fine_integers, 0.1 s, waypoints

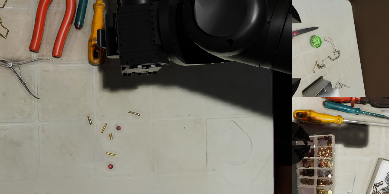R 385 -42 36, 0 0 -100, 6 -100 0, 7. L 471 339 155, 79 -21 -58, -27 -96 -2, 94. Camera 311 -3 727, -1 -9 -100, 0 -100 9
38549,-4226,3551,31374,936,-17,702,47103,33853,15511,26755,-3738,13802,9440

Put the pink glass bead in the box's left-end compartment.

38544,-4262,3582,31395,1027,65,1352,47103,33853,15511,26755,-3738,13802,9440
